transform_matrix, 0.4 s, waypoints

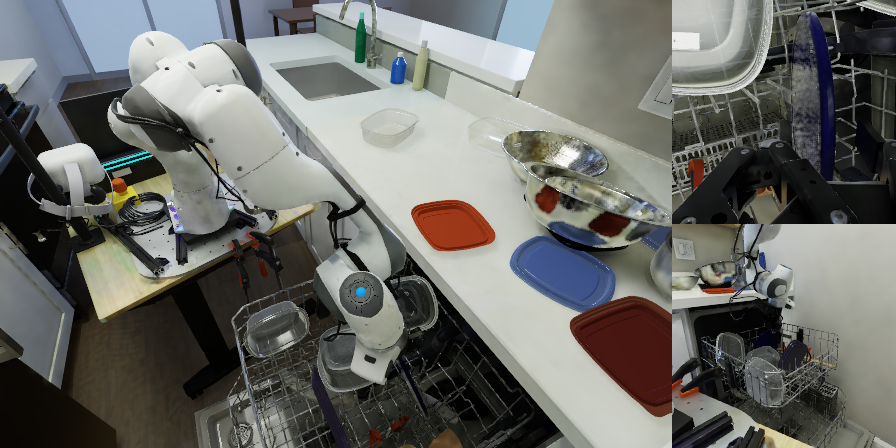R 667 148 -201, 9 34 -94, 36 87 35, 51. Camera 833 -186 517, -57 49 -66, 65 76 0
matrix: -0.928 0.361 0.091 0.667 0.370 0.866 0.337 0.148 0.042 0.347 -0.937 -0.201; gripper: 0.051

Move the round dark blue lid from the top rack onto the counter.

matrix: -0.938 0.327 0.116 0.675 0.347 0.881 0.322 0.148 0.003 0.342 -0.940 -0.210; gripper: 0.000
